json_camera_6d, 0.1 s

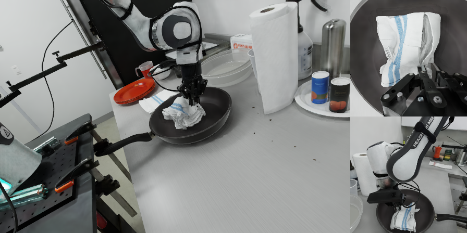R 76 -47 761, 13 91 40, 83 -32 45, 14. Camera 429, -34 -79 -52
{"arm": {"position": [0.076, -0.047, 0.761], "rotation": [-0.538, -0.280, 0.795, 0.833, -0.320, 0.452], "gripper": 0.014}}

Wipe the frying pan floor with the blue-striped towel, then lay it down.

{"arm": {"position": [0.079, -0.055, 0.781], "rotation": [-0.522, -0.310, 0.795, 0.844, -0.318, 0.431], "gripper": 0.000}}
